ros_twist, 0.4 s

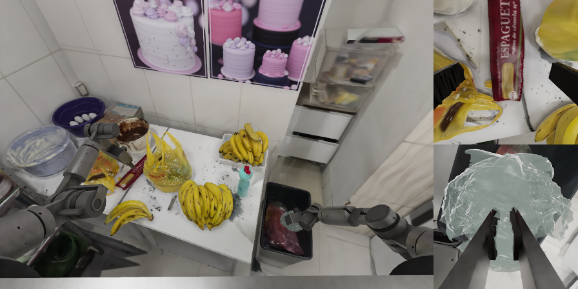R 520 -445 -178, 21 4 -98, 21 -98 0, 11. L 716 476 123, 18 -10 -98, -50 -87 -1, 96. Base. Camera 61 -1 1000, 67 0 -75, -1 -100 0

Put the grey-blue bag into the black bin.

right_twist: {linear: {x: -0.001, y: 0.000, z: -0.059}, angular: {x: 0.00, y: 0.00, z: 0.01}}
right_gripper: {position: 0.000}
left_twist: {linear: {x: 0.000, y: 0.000, z: 0.000}, angular: {x: 0.00, y: 0.00, z: 0.00}}
left_gripper: {position: 0.096}
cmd_vel: {linear: {x: 0.000, y: 0.000}, angular: {z: 0.000}}
